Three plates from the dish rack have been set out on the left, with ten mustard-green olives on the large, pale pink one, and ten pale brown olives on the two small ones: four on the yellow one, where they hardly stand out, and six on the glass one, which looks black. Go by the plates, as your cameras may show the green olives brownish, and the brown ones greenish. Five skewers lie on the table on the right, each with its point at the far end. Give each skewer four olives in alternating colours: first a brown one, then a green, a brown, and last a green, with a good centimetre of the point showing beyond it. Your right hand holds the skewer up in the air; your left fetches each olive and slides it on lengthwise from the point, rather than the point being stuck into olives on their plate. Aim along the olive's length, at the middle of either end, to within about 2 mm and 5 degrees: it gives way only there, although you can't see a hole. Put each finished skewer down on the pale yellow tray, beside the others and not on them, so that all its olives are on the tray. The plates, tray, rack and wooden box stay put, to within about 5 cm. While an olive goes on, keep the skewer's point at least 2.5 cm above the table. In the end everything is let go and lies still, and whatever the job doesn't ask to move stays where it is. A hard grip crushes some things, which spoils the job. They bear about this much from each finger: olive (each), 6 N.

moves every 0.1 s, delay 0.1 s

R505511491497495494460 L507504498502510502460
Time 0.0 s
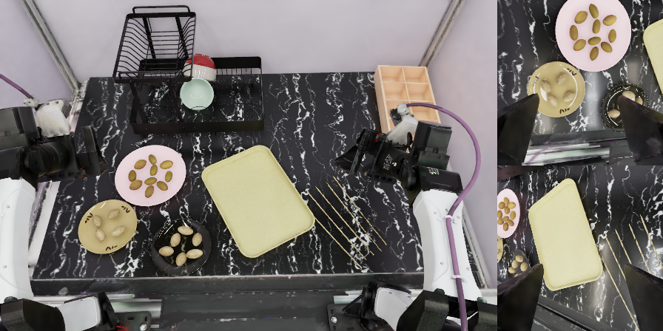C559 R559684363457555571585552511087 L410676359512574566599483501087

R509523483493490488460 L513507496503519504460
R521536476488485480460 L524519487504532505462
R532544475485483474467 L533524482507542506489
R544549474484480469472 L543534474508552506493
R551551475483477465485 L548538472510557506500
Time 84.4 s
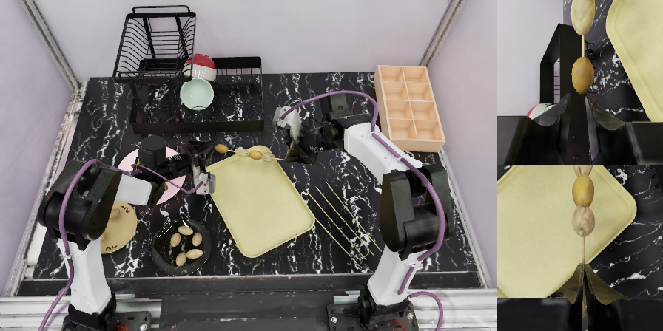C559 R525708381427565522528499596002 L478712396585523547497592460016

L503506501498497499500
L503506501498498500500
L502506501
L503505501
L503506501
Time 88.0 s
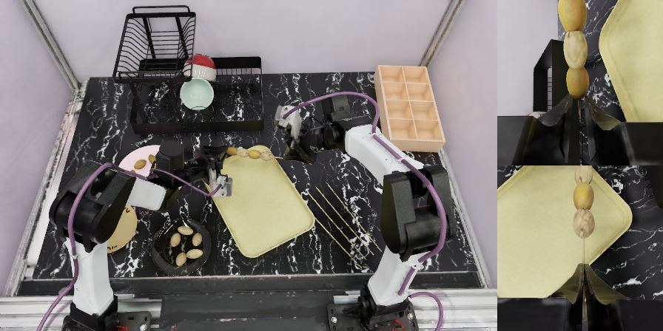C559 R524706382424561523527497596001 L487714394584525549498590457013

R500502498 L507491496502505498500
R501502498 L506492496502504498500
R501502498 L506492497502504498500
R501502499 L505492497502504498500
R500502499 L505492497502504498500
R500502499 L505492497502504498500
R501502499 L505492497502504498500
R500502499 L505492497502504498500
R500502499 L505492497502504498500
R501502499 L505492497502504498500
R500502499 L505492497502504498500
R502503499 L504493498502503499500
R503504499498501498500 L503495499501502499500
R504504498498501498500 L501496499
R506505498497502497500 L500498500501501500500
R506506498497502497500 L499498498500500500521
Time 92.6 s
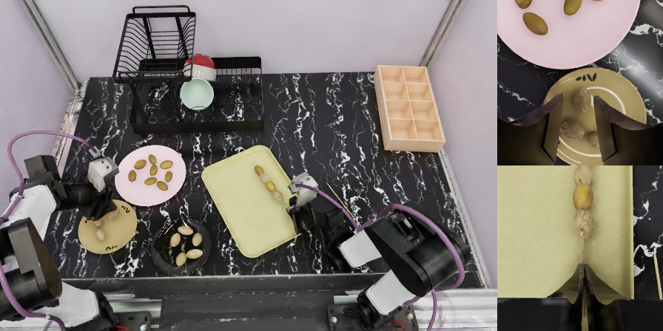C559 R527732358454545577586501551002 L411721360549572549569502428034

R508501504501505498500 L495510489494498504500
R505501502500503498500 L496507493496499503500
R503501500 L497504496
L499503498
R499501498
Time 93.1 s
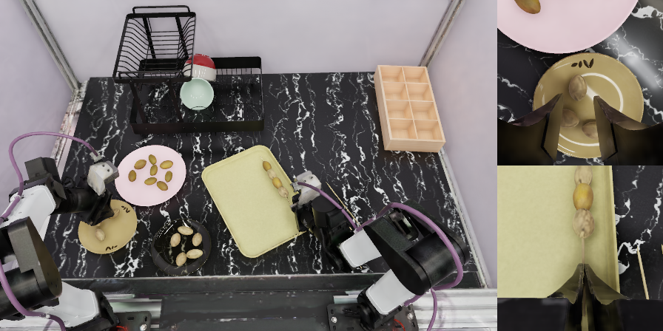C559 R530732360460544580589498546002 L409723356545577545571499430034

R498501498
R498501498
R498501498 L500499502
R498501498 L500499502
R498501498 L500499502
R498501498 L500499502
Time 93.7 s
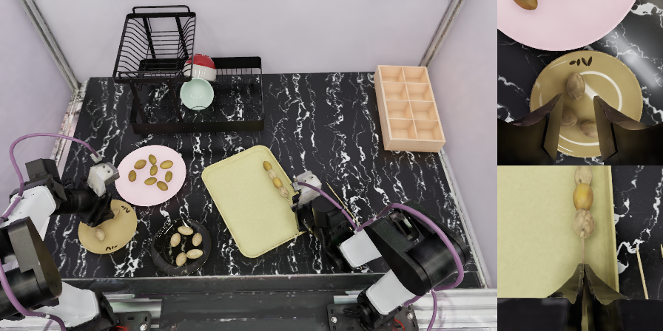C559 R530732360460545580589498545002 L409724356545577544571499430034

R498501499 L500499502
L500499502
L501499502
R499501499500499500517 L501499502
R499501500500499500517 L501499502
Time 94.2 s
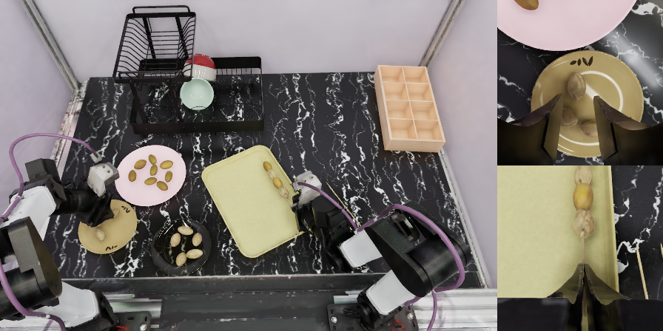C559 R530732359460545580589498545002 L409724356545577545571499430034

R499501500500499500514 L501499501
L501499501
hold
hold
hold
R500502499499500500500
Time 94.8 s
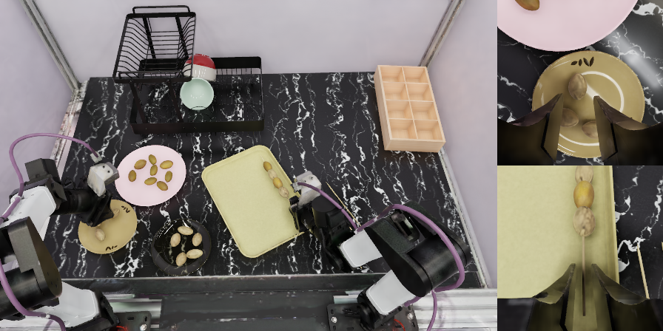C559 R530733359460545580589498546017 L409724356545577545571500430034

R501504497498500499500
R503505494496500498500
R506506491494500497500
R508500487493500496500
R508491485493499496500
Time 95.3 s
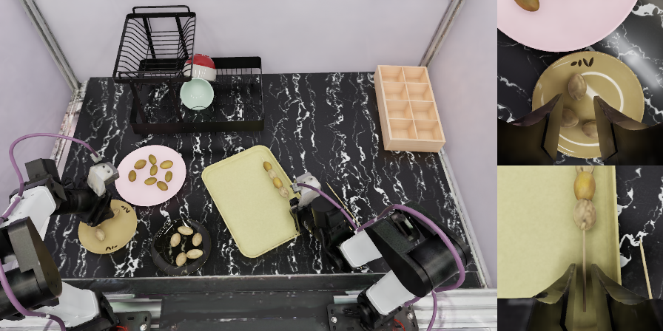C559 R531734358460549578589498546017 L409724356545577545571499430034

R508486480492497495500
R509485476490495494500
R520491470484493490500
R531498464479492487500
R551504462473494482500
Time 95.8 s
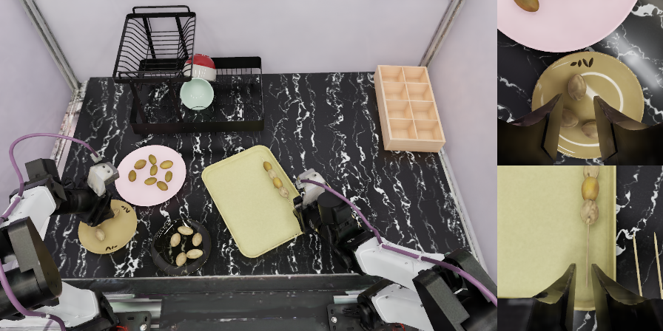C559 R533724353458553574587499550017 L409724356546577545571499429034

R564509458468494480500
R574515456464495477500
R578517454461495477500
R575519454460496478500
R573517457461497480500
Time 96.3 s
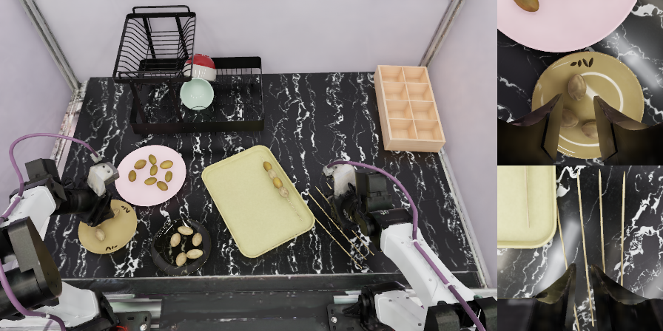C559 R559721347476579556588495547017 L409724356546577545571499429034

R559518462465497484500
R550517467470497487500
R532515474476496490500
R521513478481497493500
R511508483488497495500
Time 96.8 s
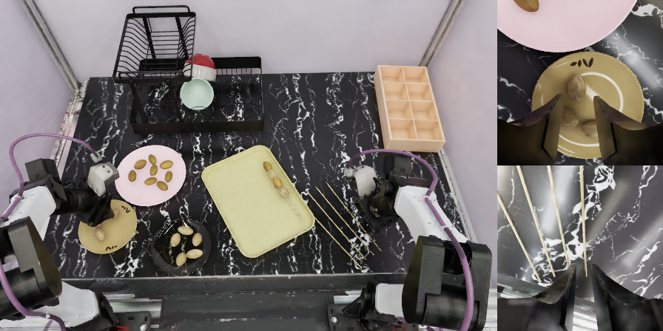C559 R578727339489597523588498547017 L409724356546577545571499429034

R508504486492498496500
R506501488494499497500
R505500489494499498500
R504500489494500498500
R503500489495500499500
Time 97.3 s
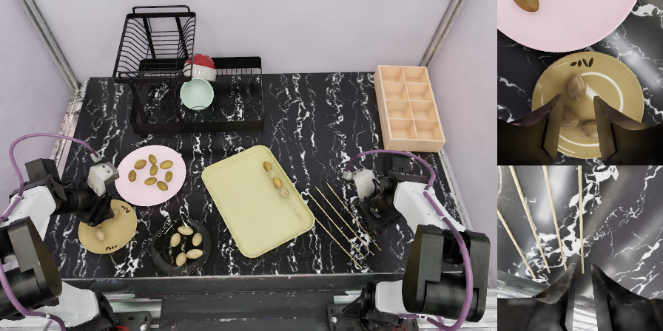C559 R580729338491598518587498549017 L409724356546577545571499429034

R503499489495500499500
R503499491496500499500
R502499493497500499500
R502499497
R501500499
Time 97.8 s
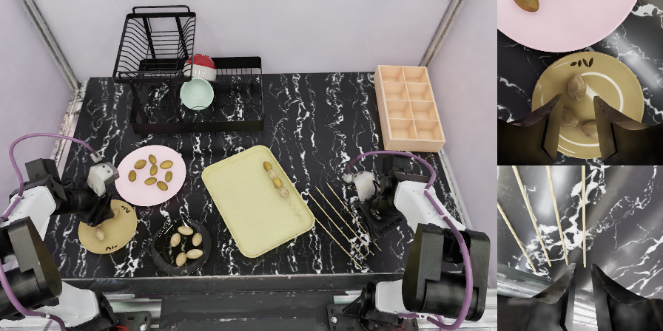C559 R580729336492599514587500549017 L409724356546577545571499429034

hold
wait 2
R499502504 L499500501501499500500
R499504507502500500500 L499501502
R497508511 L499504503501498501500
R495512515 L498507503501497501500
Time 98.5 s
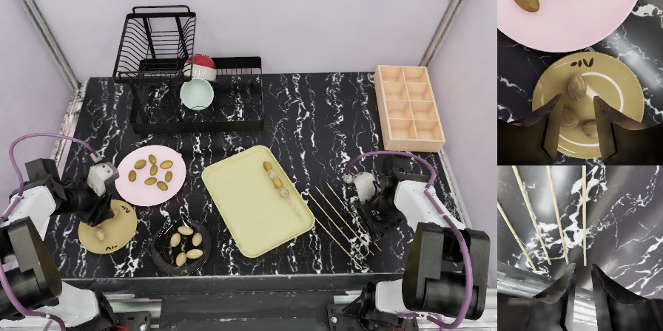C559 R581729335493599513587500549017 L409724356545577545571500429034

R493516516 L499512502501497501500
R493517516 L498516499500497500500
R493516513 L500520496498497500500
R494516508502501500500 L500521495498497500500
R495514504 L501521495498497500500
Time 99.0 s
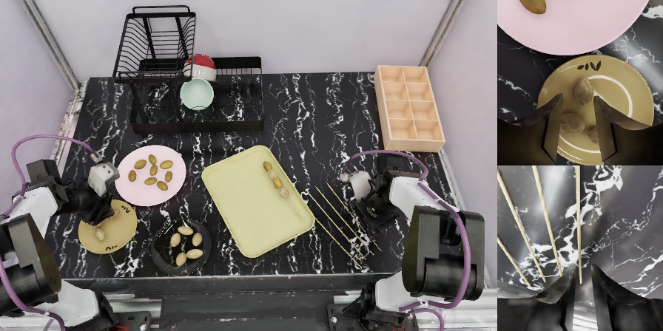C559 R580734340493599513586499550017 L408726358545576548571502430034

R495513499 L500520494498497500500
R495511496 L500518494497497500500
R494509495 L501515494497497500500
R494508496 L501512494498497500500
R494508495 L500510493498498500500
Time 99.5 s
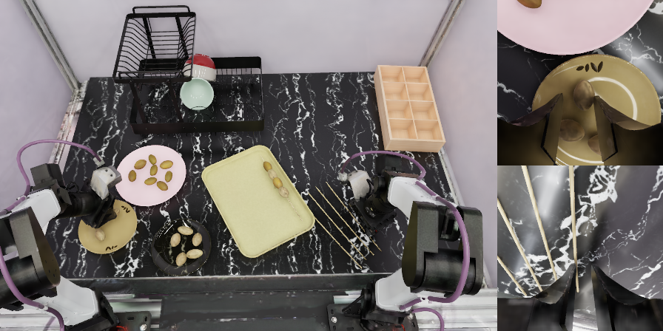C559 R580736341493599515586498550017 L408730358545576547572502430034

R495508495 L500509493498498500500
R495508494 L500508494498498500500
R496507495 L501508494498498500500
R496505496 L501508494498498500500
R496505496 L501507494498498500500
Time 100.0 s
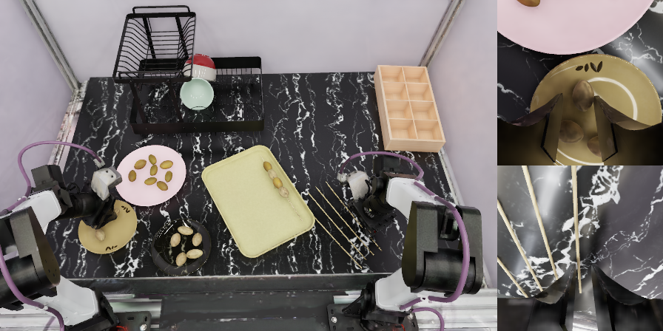C559 R580736341494599515587498550017 L408731358544576548572502430034

R496505496 L500504496
R496505496499500502483 L499502498498499500495
R496505496499499502483 L498501499499499501495
R498505497500499501490 L498501499499499501495
R497505496 L499500500499500501495
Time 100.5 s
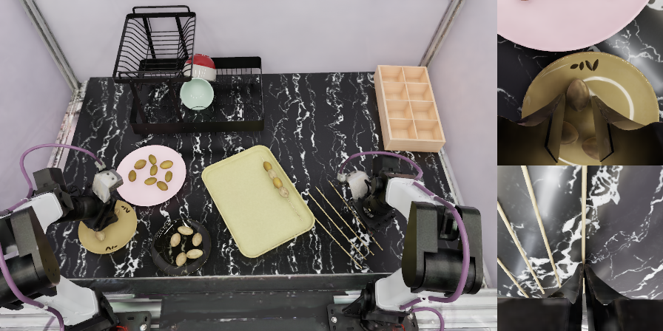C559 R579736341495599515587497549001 L409732357545576547573500431029

R497505496 L499500500500500501495
R497505496 L499499500500500501495
R497505496 L499499500500500500495
R497505496 L499499500500500500495
R497505496
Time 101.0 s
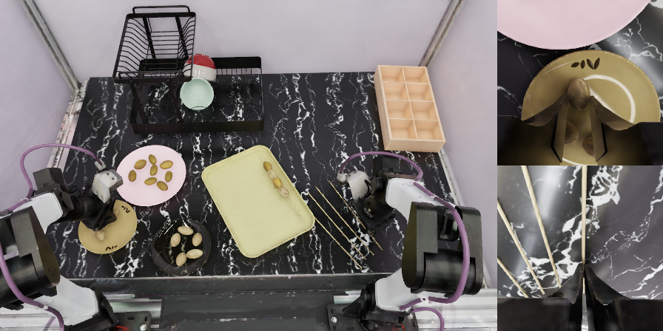C559 R579736341495599515587497549001 L408733356544577547573500432022

R497505496
R497505496
R497505496
R494503500506497507500
R491501504513495512500
R491497503523495517500
R490494502529494522500
R493493499531495522500
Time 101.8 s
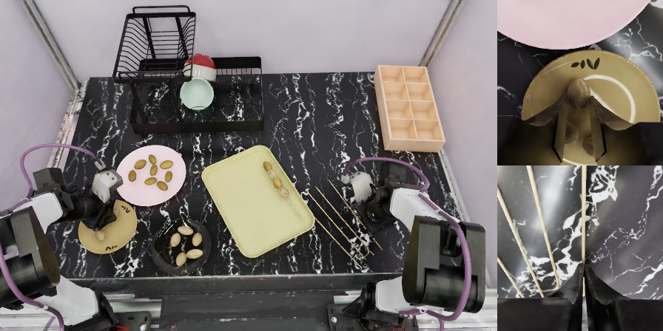C559 R580736341489595528587496549001 L408733356544577547573500432022

R495493497529496520500
R495494498520495515500
R493495499514495510500
R492496501507494506500
R493496501505495504500
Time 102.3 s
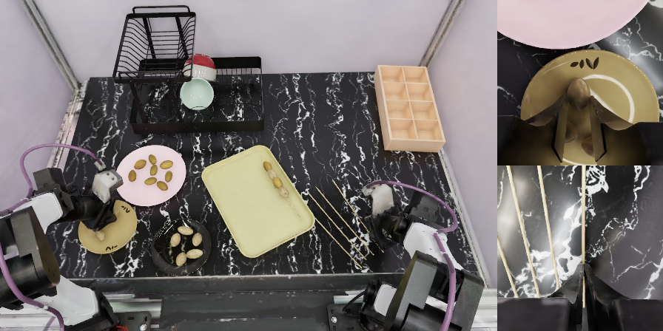C559 R580735339474581553589498546002 L409733356544577546573500432022

R494497501504496503500
R495497501503496503500
R496497501503497503500
R496497501502498502500
R498497501
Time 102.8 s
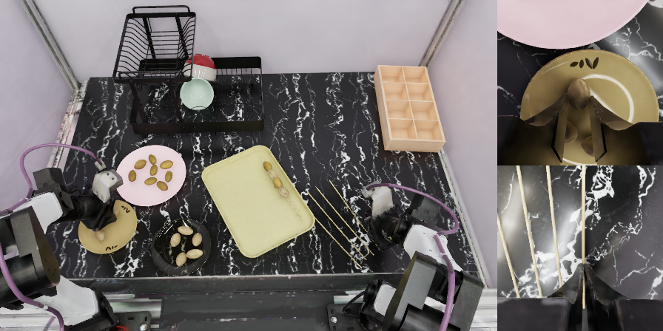C559 R579735339470578555587499549002 L409733356544577546573499432022

R499498501
R500498501
R501498501
R501498501
R501498501
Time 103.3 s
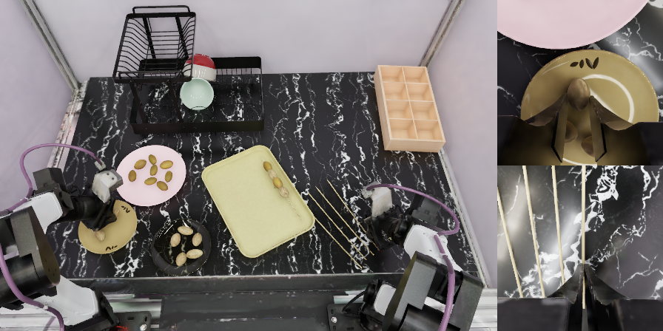C559 R578735339468578555587500550002 L409732356544577546573499432022

R502498501
hold
hold
R502499501
R502499502
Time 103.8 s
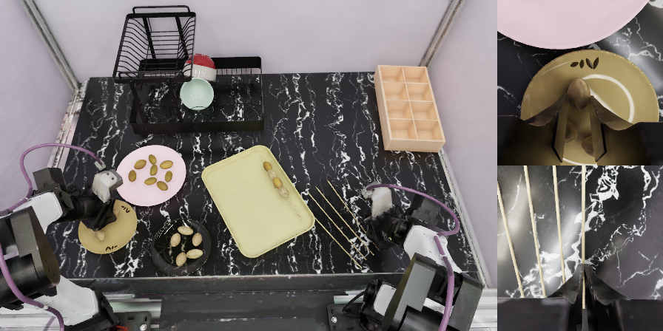C559 R578735339468578555587500550002 L409732356544577546573499432022

R500497497498500500500 L501499499499500500495
R497496493496500502500 L502499496498500499508
R498487496496501501500 L502495495
R501478501498502500500 L502491493497500499500
R495470512500499498500 L501482500500500501500
R488468520501496497500 L499473507504501504500
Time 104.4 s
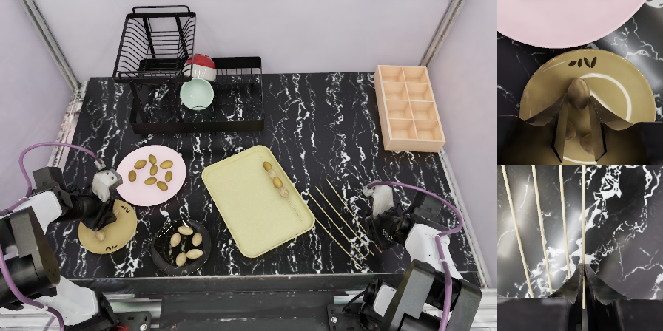C559 R578731339468578554587502550002 L409731356544577545573498432022

R469471527499489498500 L505468519510505509500
R457476532497485498500 L512468527515510513500
R447480535495481498500 L532471536521518516500
R443484538494479498500 L543473545527524519500
R443485539494479497500 L555472553534529520500
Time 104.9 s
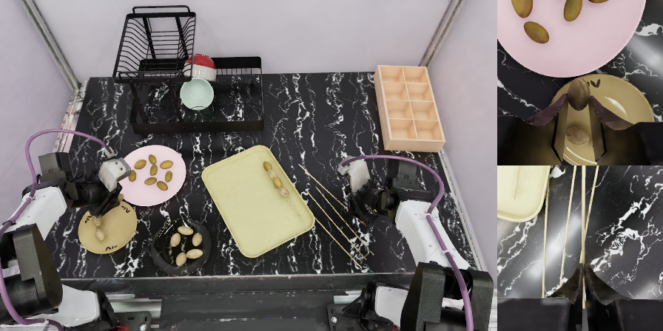C559 R562719351457578545572499570002 L416720364544574551562516423022

R443484540495478497500 L560471557538531519500
R444484540495478496500 L562471557541531516500
R444483540496478496500 L563473557543531513500
R447485540498479496500 L563476555542531510500
R449486538499480497500 L565475554543531507500
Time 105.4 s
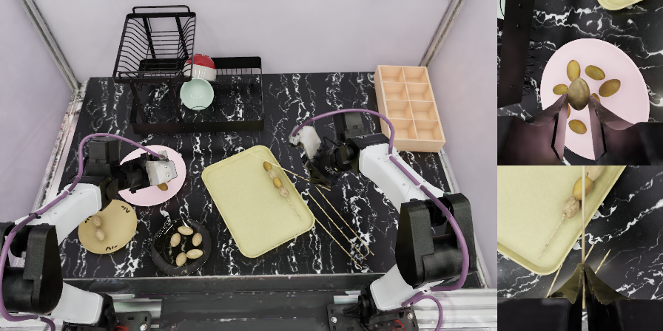C559 R538711369447581527546501589002 L442712380556560557520557420022

R460490531500484497500 L563473551541530503500
R469493524500488498500 L563471549540529499500
R482498511499492498500 L554474539534524497500
R491501503498495499500 L547479529529521496500
R496503499498497499500 L536484515522516496500
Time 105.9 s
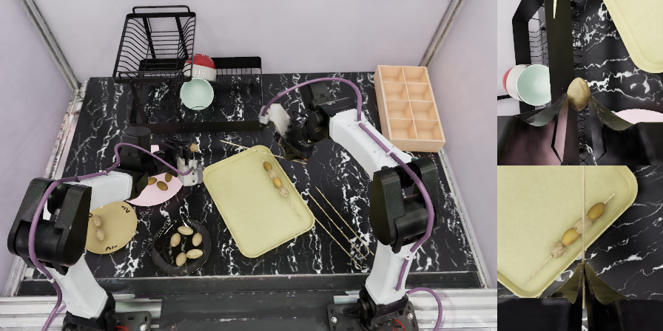C559 R525707382445581519530498595001 L464711396573542554494583444022

R497503498 L528487507517512497500
R496502500 L519489502512508497500
R496502501 L514490500508505498500
R495502501 L509493500506503498500
R496502501 L506496500504502498500
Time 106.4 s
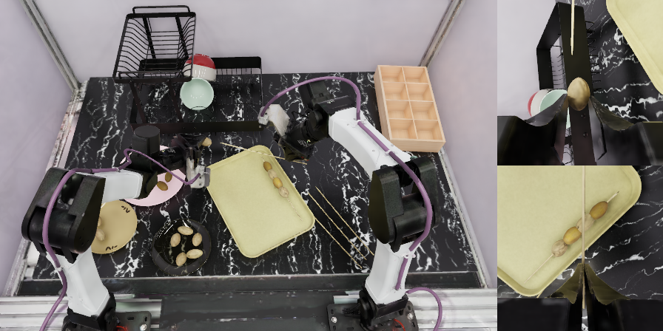C559 R525707382445582517529499596002 L472709398580533550490590457022

R496502500 L505497500503502498500
R498500500 L504498500503502498500
L504499500
L504499500
L503500500
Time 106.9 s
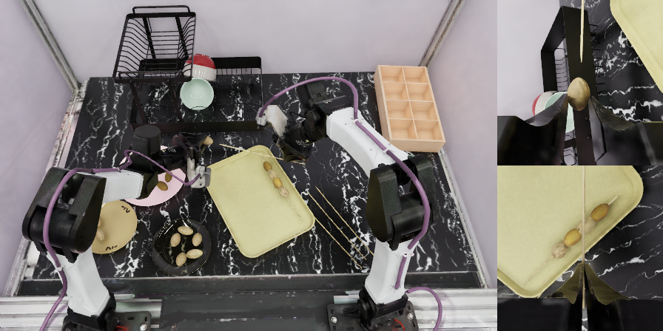C559 R525708382445582516528500596002 L473708398581531550490591459022

L502501499
L501501498
L500502498
L500504498
L499504498
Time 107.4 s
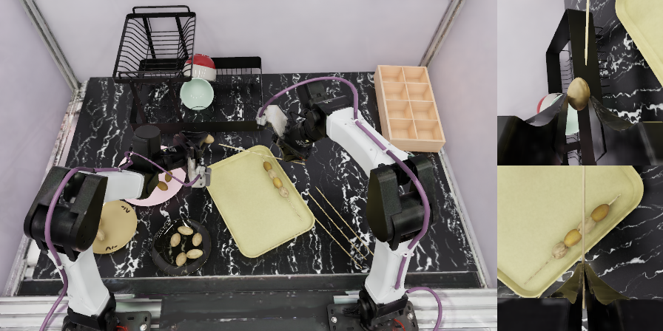C559 R524708382445582516528500596002 L473706398582529550491592462022

L499505497
L499504498
L499504498
L500502499
hold
L502502499
L505502498499501501500
L507502497
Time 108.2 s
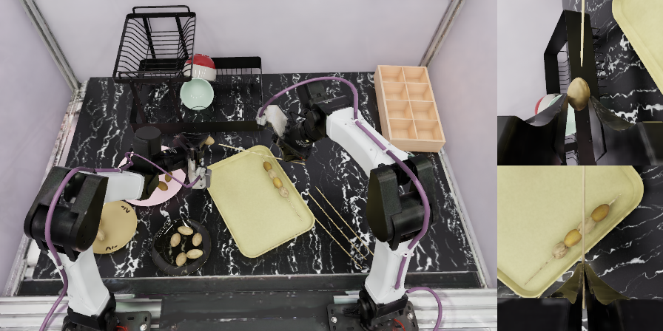C559 R524708382445582516528500596002 L474707398582529549491592461022

L508502497499501501500
L505502499
L501502501
L498502502
L497502502
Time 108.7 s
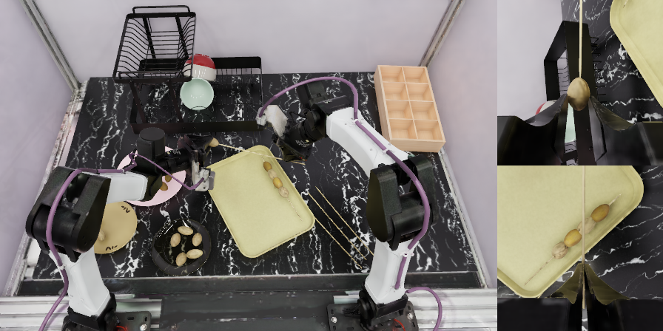C559 R524708382445582516528500596002 L477707396583529547490592461022

L497502502
L497502502
L497502503
L498501503
L498500503
L499498503
L499497503
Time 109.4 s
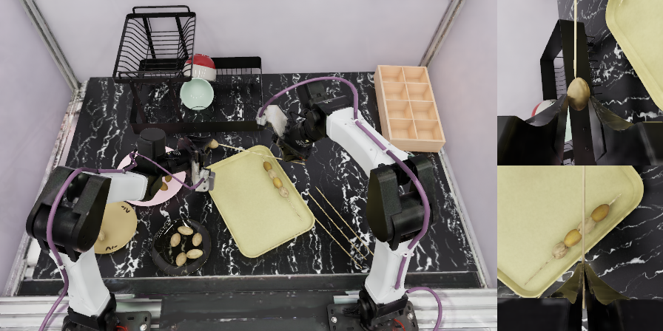C559 R524708382445582516528500596002 L476709396583531547489591460022

L500496502
L501496502
L501496502
L501496502
L501496502
L500497501
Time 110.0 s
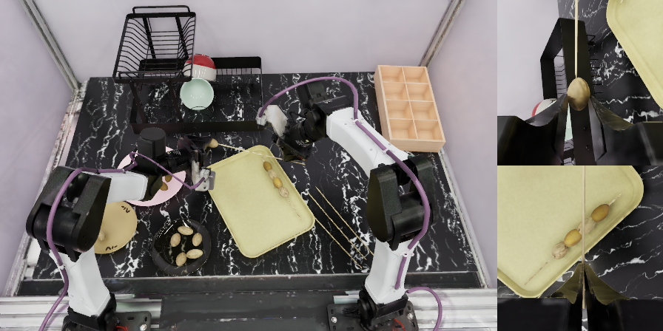C559 R524708382445582516528500596002 L476708396582531548489591460022

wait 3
L504499498500501499500
L507500496500502499500
L508499496
L509498497
L511497497501500499500
L511497499501498498500
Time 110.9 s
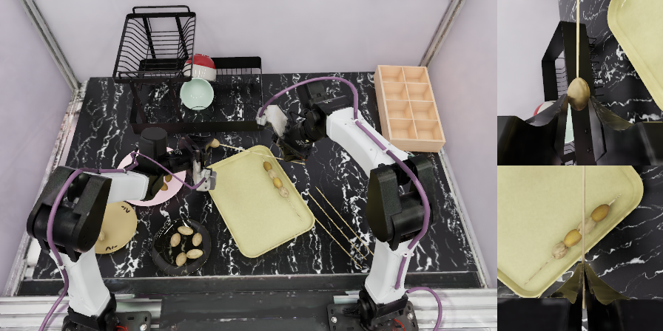C559 R524708382445582516528500596002 L477708396583531547489591460022

L514498497
L516499496500498497500
L512500496499499497500
L506501498499499498500
L502500499
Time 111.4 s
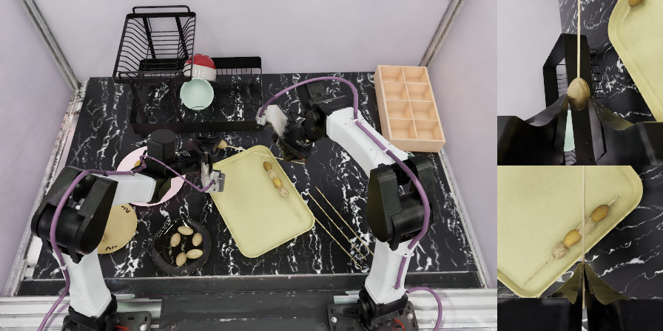C559 R524708382445582517528500596001 L483708395583530547489591461022

hold
hold
hold
L503500500500498498500
L505500500500497498500
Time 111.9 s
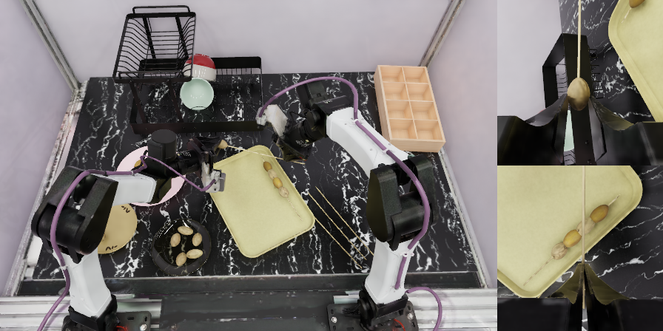C559 R524708382445582517528499596001 L483708395582530548490591460022

L512500497500497499500
L519500494
R499500498 L529500490
R499500498 L535500487
R499500498 L535500488500502499500
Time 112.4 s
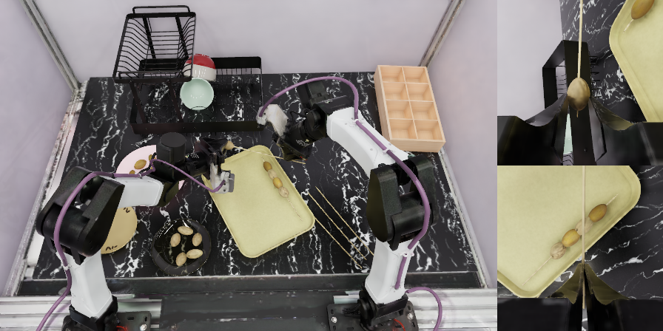C559 R525708382445582517529499596001 L488708393581530550491591460022

L531499490
R498499501 L523497494
R498499502 L516497496500501499500
R498499502 L509497497500501499514
R498499502 L504496496500501499512
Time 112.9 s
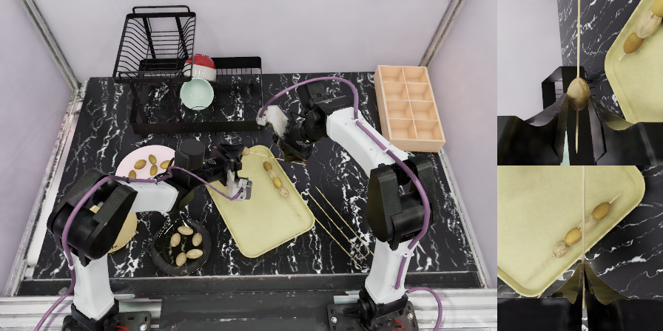C559 R525708381446582516528500596002 L498708389582530549491591460023

R499499502 L498498489498500500509
R499499502 L494500482495500501500
R500499502 L482506472488498504500
R499499502501500501500 L471508465482496505500
R500499502 L454516463473493507500
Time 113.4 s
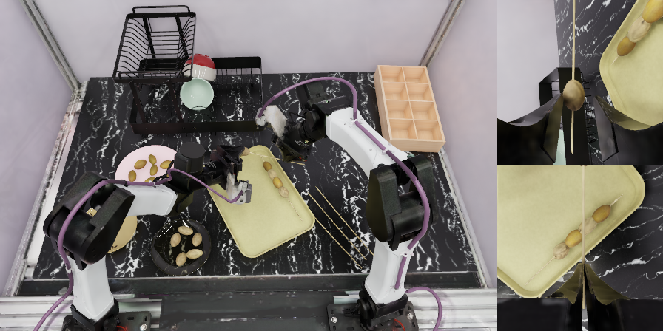C559 R524708381445582516528500596002 L497708385582532548490589456034

R500499502501500502500 L440523467466490509500
R501499501501500502500 L426527474460486509500
R502500500501500503500 L416530477456484508500
R502500498 L416530476453484505500
R502500499 L421523475453485502500
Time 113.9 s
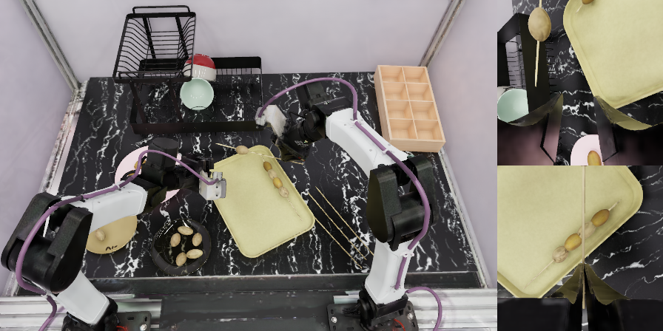C559 R523708381443581516527499596002 L473713380570555546495568427034

R503499501501500502500 L425516477454485498500
R504500501 L427514477454484496500
R505500500 L433520480456485493500
R504500500 L440525481458485492500
R503500501 L456525481465489491500
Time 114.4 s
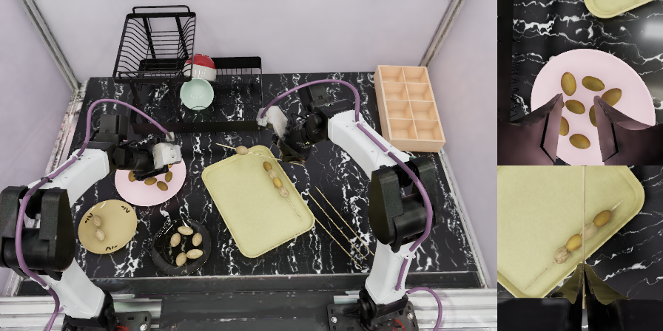C559 R523708381441579517527500596002 L441717384558573536519531407034

R502500500 L471519484472492491500
R502501500 L489512483480496491500
R502500500 L500507483485499492500
L506502482489500492500
L507499485492501493500
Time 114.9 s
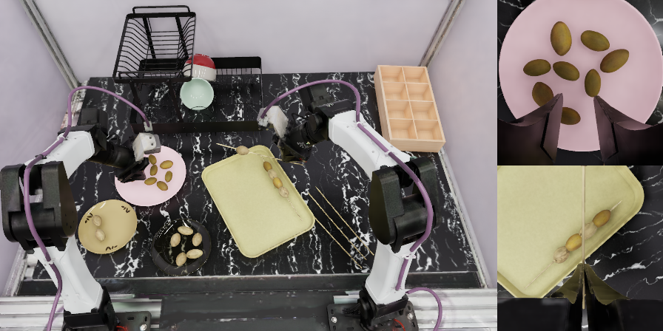C559 R524708381441579517527499596002 L429724384556579525530508405034

L507497487494501493500
L506497488494501493500
L506497489494501494500
L506497489494501494500
L505498490495501495500
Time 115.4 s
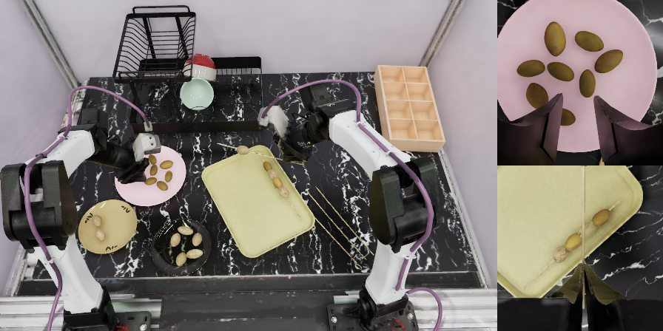C559 R524708381441579517527499596002 L429724383558579522530505405034

L503499492496500496500
L502500494498500497500
L501500498
hold
hold
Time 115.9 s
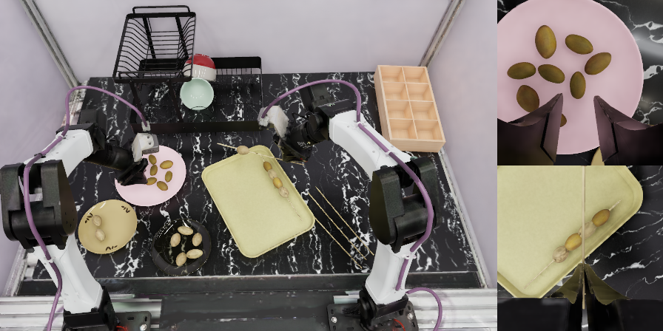C559 R524708381441579517527499596002 L430724381561576519531499405034

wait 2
L499502500
L499503501
L498506501
L497509501501500501500
L497512501
L497514501
L498517500
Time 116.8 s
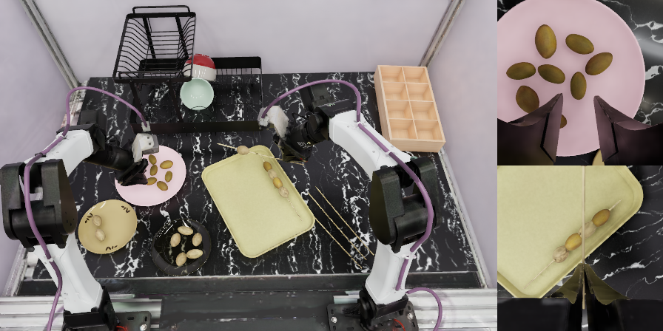C559 R524708381441579517527499596002 L430725381562576519531499405034

L498518501
L498518501
L498517501
L498515500
L498514500
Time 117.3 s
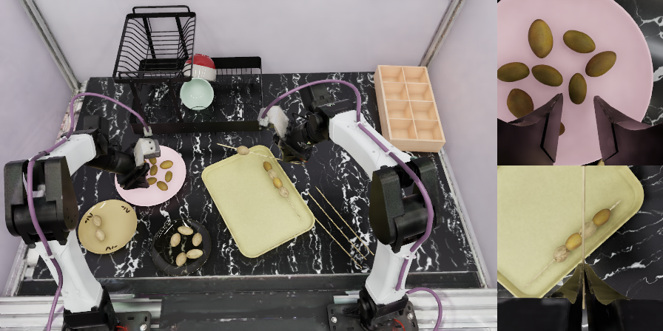C559 R524708381441579517527499596002 L430730381562576519531499405034

L498511500
L498508500
L498506500
L498505500
L498505499
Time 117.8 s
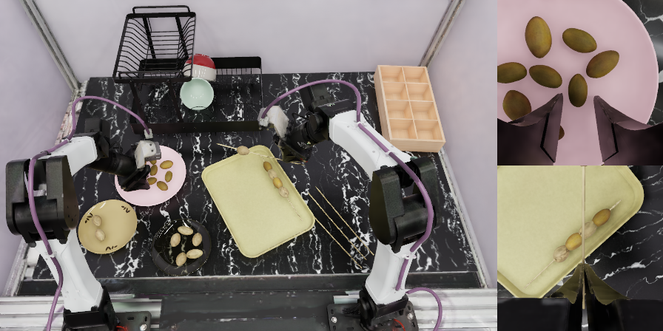C559 R524708381441579517527499596002 L430732381562576519531499405034

L498505499
L498505499500501501495
L499503500500501501495
L499502500500500501495
L499500501500500501495
